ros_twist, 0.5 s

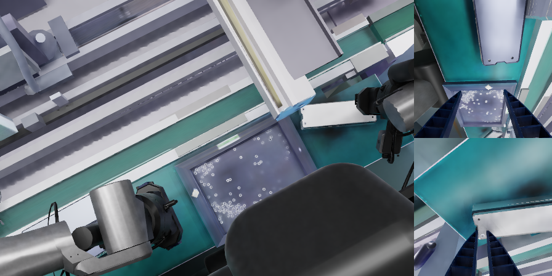R 204 -398 39, 14 -8 -99, 50 87 0, 13. L 201 101 95, 0 -21 -98, 100 0 0, 68. Camera 146 45 1145, 14 -8 -99, -47 -88 0

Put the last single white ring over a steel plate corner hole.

right_twist: {linear: {x: -0.028, y: 0.170, z: 0.032}, angular: {x: 0.00, y: -0.02, z: 0.43}}
right_gripper: {position: 0.014}
left_twist: {linear: {x: 0.000, y: 0.000, z: 0.000}, angular: {x: 0.00, y: 0.00, z: 0.00}}
left_gripper: {position: 0.068}
